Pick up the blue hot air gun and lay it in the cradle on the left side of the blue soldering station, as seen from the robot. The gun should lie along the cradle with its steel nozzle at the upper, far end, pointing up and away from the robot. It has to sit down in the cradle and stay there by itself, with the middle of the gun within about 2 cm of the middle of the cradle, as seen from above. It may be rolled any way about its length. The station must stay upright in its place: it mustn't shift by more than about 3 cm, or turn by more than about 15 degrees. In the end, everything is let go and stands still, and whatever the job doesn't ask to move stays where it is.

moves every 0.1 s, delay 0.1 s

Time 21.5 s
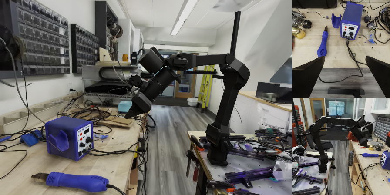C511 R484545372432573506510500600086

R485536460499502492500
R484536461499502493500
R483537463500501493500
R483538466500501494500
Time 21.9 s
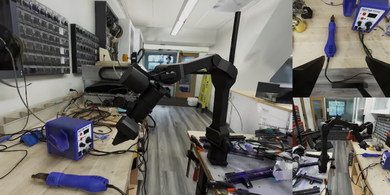C511 R477562354442581507512500599086

R482539469499501494500
R485533479499501496500
R488526488
R493513496
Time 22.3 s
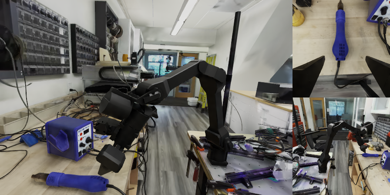C511 R471575346447584507513500599086

R497504498
hold
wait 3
R498504500500500498500
R496509500500500496500
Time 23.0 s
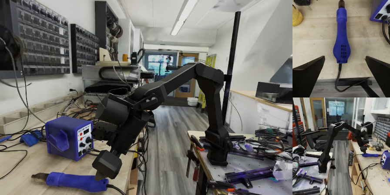C511 R470577345447584508514500599086

R492519498499500493500
R489527497499500491500
R488529498499499493500
R488527500500499496500
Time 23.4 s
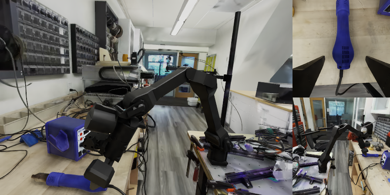C511 R466587344456590507514500599086

R490519500500500499482
R493514500500500500482
R497506499500500500460
R499502500500500500460
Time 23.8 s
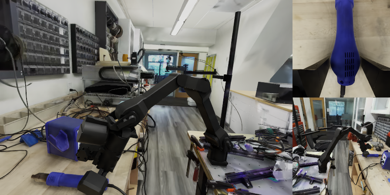C511 R463593344457590507514499599056

R500500500500500500460
R500500500500500500460
R500500500500500500460
R500500500500500500460
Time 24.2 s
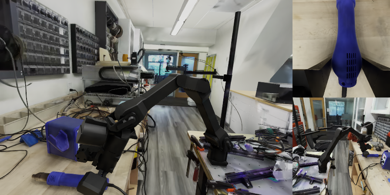C511 R463593344457590507514499599051

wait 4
R500494499499500501490
R500489499497500502490
R499478500493500505490
R498470501491501508490
R495465502488502511490
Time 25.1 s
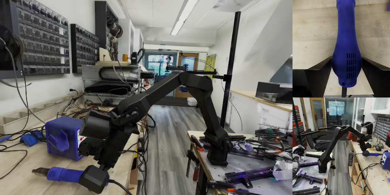C511 R463588345454589502514505599051

R495465503486503512490
R491466506485503513490
R489467508486503513490
R480473518486503513490
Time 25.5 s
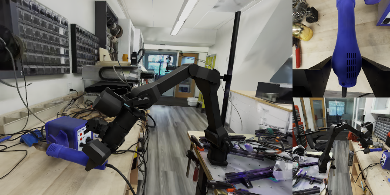C511 R460573347437577487515528595051

R472477525486503513490
R469484528489502510490
R470489527491501508490
R479494519494500505490
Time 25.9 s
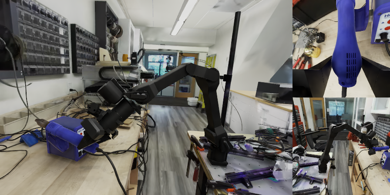C511 R450568357427566479515544589051

R486497512496500504490
R494497504
R497497501
hold
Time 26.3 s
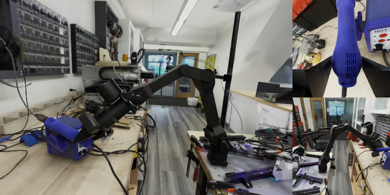C511 R446567361425562476513549586051

hold
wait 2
R497502500
R495505500
R490511501
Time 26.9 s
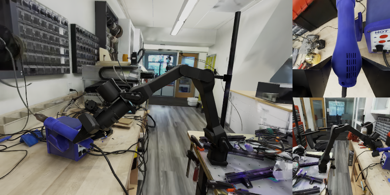C511 R445567361425561476513549586051

R487516502
R488516504
R490515504
R494511502
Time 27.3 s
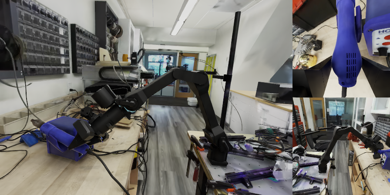C511 R441573362425561476513549586051

R498508500
R502505500
R505503499
R504502499
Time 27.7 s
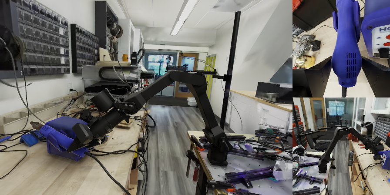C511 R440576362424561476512549586051

R502502500
hold
hold
R501501501499501500528
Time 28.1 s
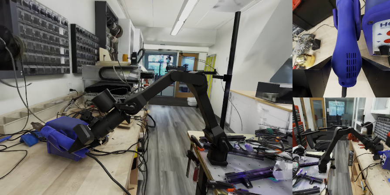C511 R441576362424561476512549586051

R501501501499501499528
R501501501500500499526
R500500500500500500505
R504498502
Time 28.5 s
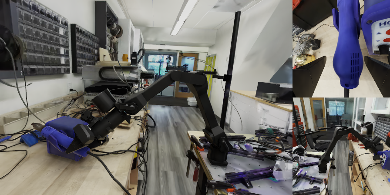C511 R441576362424561476513549586077

R509493503
R518483507500500500509
R525476510500500500509
R525467510500500500505
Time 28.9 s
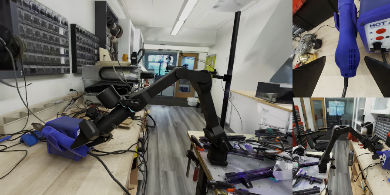C511 R446572364424561476513550586085

R521461508
R514464505
R509472503
R504486502
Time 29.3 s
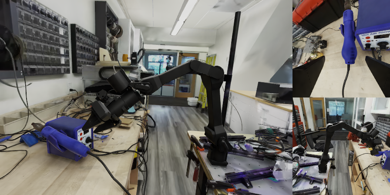C511 R453558366424560476513550586085

R501495500
hold
hold
hold
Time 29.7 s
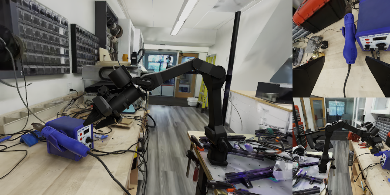C511 R454555367424560476513550586085

hold
hold
hold
hold
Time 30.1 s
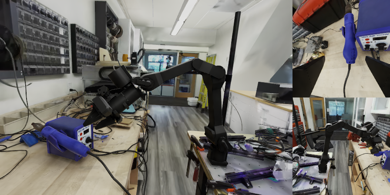C511 R453555367424560476513550586085

hold
hold
hold
hold
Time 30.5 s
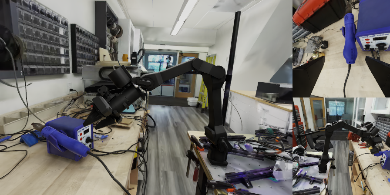C511 R453555367424560476513550586085

hold
hold
hold
hold
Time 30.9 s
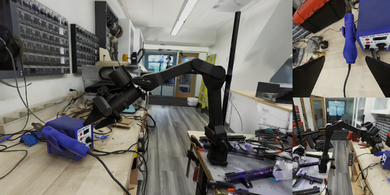C511 R453555367424560476513550586085

done
